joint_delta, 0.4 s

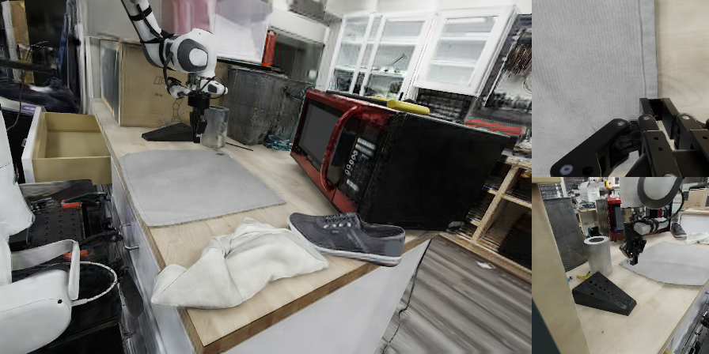R joints 2 13 17 -127 -6 138 30, 516 184 52, 0 0 -100, 13 99 0, 15. Camera 134 -662 310, 61 70 -37, 78 -60 18

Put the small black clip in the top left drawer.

R495494504495502500499485
